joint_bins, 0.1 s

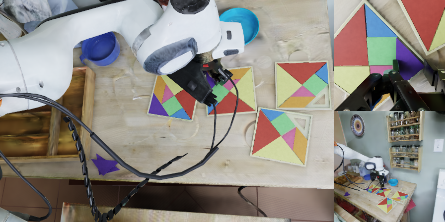R joints 62 54 -72 -130 70 124 -17, 496 -105 18, 0 0 -100, 65 76 0, 41. Camera 144 -205 856, 28 24 -93, 7 -97 -23

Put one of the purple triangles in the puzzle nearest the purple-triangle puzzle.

128 128 128 128 128 128 128 158
